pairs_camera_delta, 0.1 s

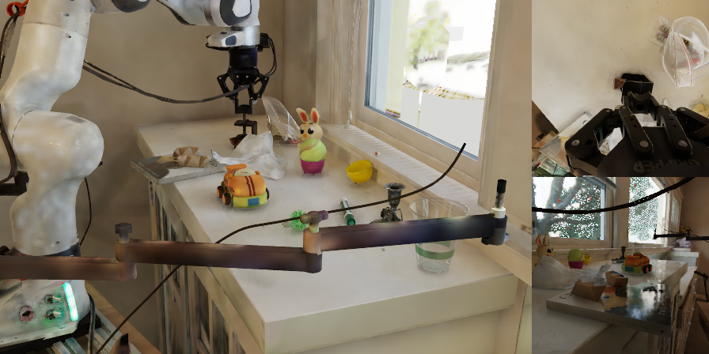R -58 -178 1723, 0 94 33, 99 3 -10, 34. Camera 515, 0 -94 -33

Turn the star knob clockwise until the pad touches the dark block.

position x=-1 y=+1 z=+0 rotation rx=+0.0 ry=-0.3 rz=+0.0 grip=+1
